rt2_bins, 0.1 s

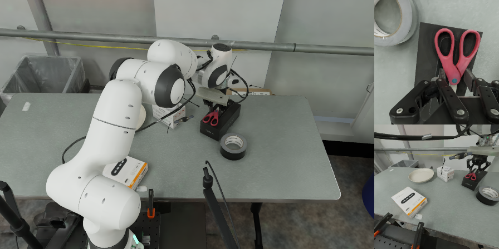R 608 -372 91, -1 0 -100, 44 90 0, 35. Camera -421 -234 1116, 68 -1 -73, -1 -100 0

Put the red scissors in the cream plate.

0 128 129 134 128 128 128 254
